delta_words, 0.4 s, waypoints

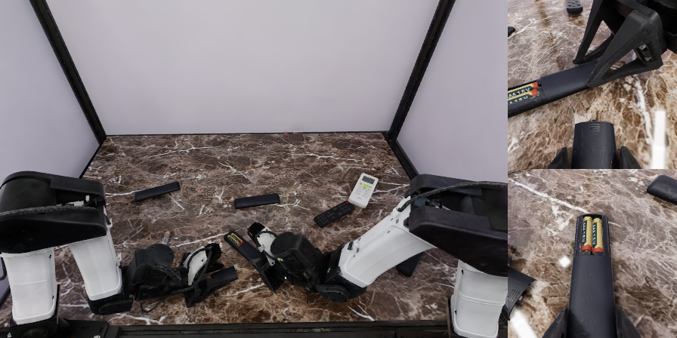R 10 646 368, -58 60 55, 69 0 72, 37. L -82 648 326, 83 44 35, 38 1 -92, 41. Camera 663, 0 68 74, 100 1 0

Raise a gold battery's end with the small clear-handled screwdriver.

R right 0 close 37 L left 10 down 4 near 5 tipnear 2 tipleft 4 open 17
